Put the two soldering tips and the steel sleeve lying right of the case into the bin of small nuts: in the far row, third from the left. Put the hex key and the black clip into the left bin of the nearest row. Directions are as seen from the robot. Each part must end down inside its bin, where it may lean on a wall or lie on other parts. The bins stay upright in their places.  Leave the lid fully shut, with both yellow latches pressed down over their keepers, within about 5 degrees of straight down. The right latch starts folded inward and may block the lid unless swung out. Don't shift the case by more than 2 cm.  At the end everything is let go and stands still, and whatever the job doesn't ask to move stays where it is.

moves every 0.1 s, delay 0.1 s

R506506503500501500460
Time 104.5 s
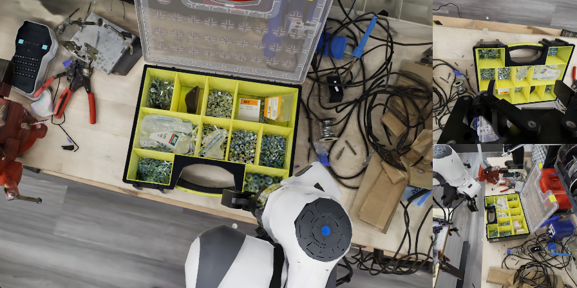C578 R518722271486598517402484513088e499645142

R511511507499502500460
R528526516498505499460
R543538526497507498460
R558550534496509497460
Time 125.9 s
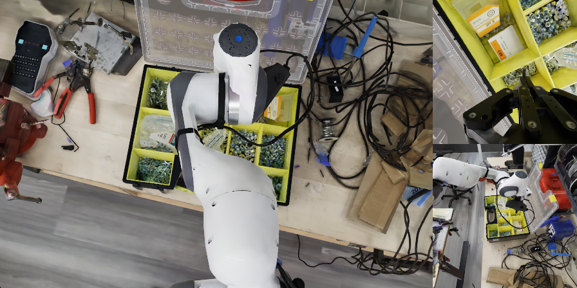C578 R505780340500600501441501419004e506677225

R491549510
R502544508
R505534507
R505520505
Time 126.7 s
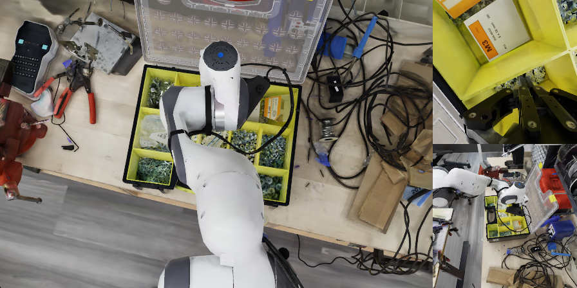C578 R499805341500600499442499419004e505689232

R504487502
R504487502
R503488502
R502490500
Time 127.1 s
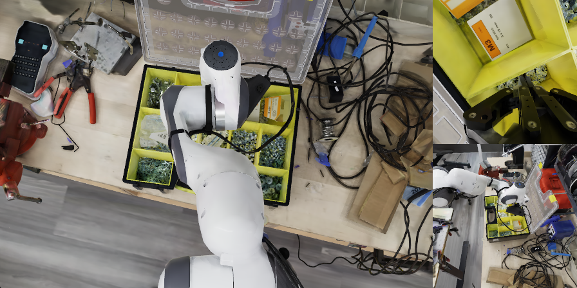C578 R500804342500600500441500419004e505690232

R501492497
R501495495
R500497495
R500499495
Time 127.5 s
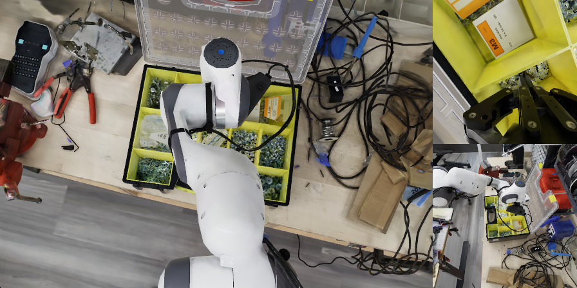C578 R500802343501600501440501420004e505689232

R500500496
R500501497
R500501497
R500501498
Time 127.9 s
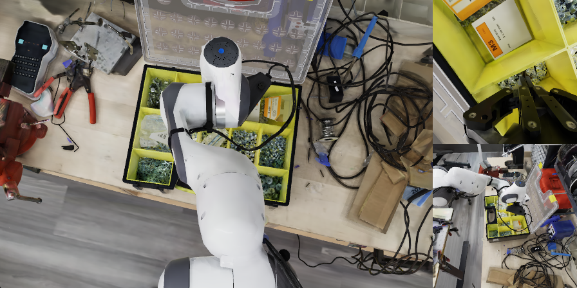C578 R500802342501600500440500420004e505689232

R500501498
hold
hold
hold
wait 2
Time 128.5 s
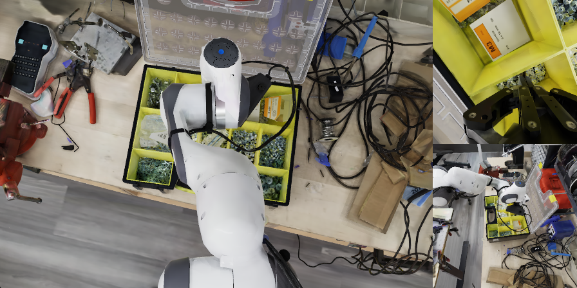C578 R500802341501600499440500420004e505688232

hold
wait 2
R500501501500500500514
R500501501500500500509
R500493501500500500508
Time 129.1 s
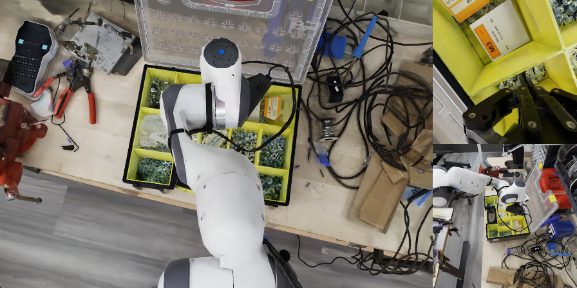C578 R500802341501600499440500420010e505688231

R500485501
R500462501500497501500
R500442500500495501500
R514431489499485502500
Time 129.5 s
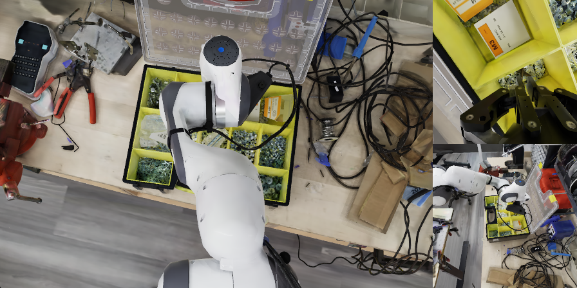C578 R501797342501600501440501420013e505686230

R527427480499476503500
R548449465498470505536
R563472454498468506536
R570492447497467506532
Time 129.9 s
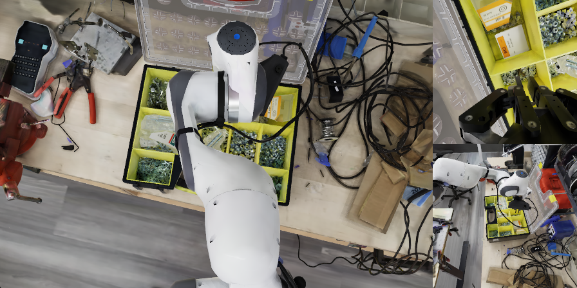C578 R510778339501600501458502409021e509676223

R570502445498466507522
R566504447499466508513
R563502451501465508500
R562503454502465508500
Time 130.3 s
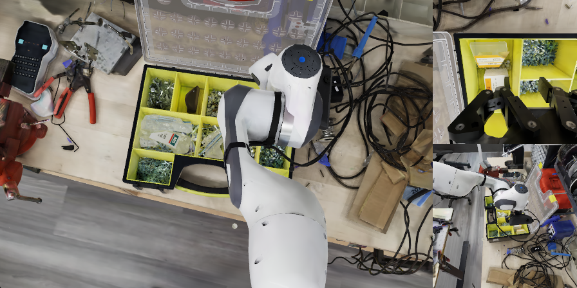C578 R536778322498600497489496401048e519668215

R562505456502466508500
R552524464503466508500
R543543471503466508500
R523562485503470508500
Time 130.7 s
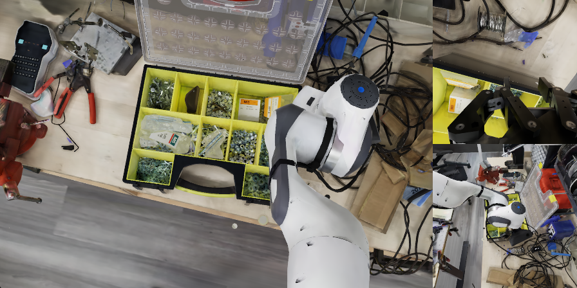C578 R557781307495600494522495403048e527666209

R508574498503473507500
R498565508503481505500
R495552513503488504500
R497529514503493503500
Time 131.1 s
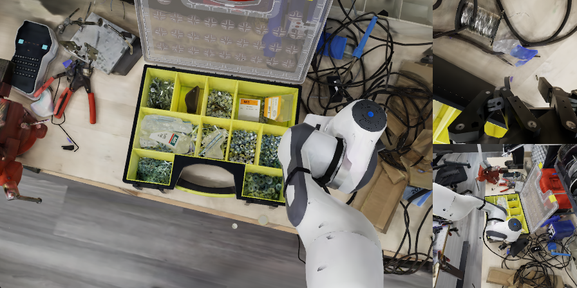C578 R562800301491599492543497410048e533671211

R500512515503496502500
R502502515503497501500
R503499515503497501500
R502499514502497501500
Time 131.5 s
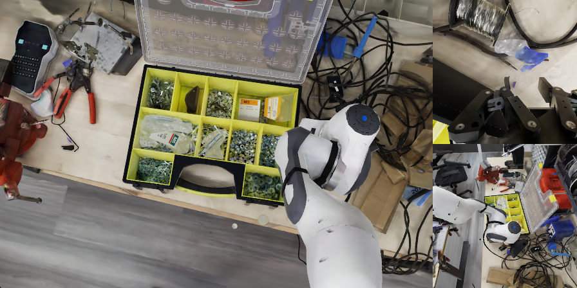C578 R561805301491599492546497411048e534674213

R502499514502497502500
R502500512502498502500
R502503508
R501504504
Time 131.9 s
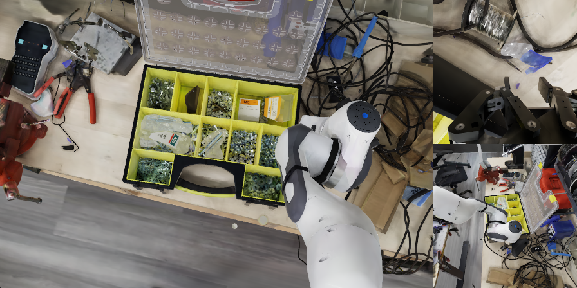C578 R561804304491599494548499412048e534675214

R500504501
R499502500
R498500499
R497498498
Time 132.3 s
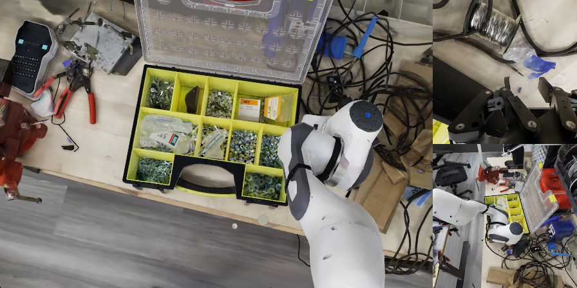C578 R562806305490599495548500412048e535676214

R498497498
R498497498
R499497498
R499498498
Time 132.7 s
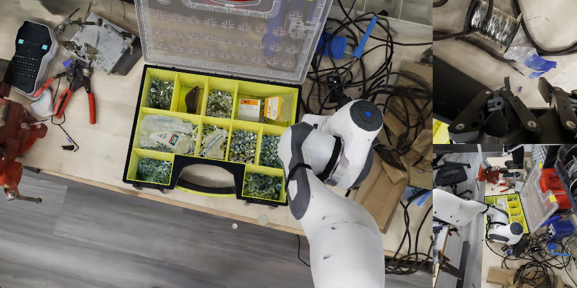C578 R561806305489599494548500412048e536677215

R500498498
R500498498
R500498498
R501503499501501498500
R501509500502502497500
R501514500502502497500
R501519500502502497500
R501520500501502497500
